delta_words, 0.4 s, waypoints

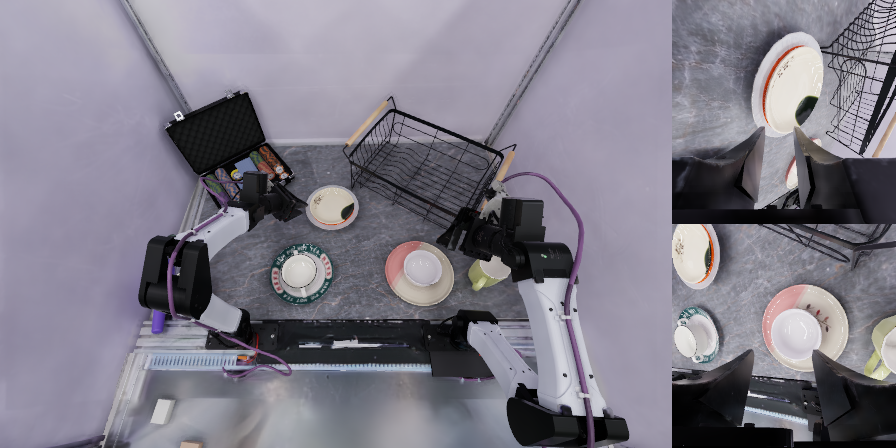R 273 639 306, -22 74 63, 92 38 -12, 64. L -133 742 484, 45 67 59, 59 -71 37, 29. Camera 851, -2 87 49, 100 3 0

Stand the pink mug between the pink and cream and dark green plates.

R right 0 tipaway 0 open 1 L left 64 up 25 near 60 tipnear 8 cw 1 tipleft 9 close 1
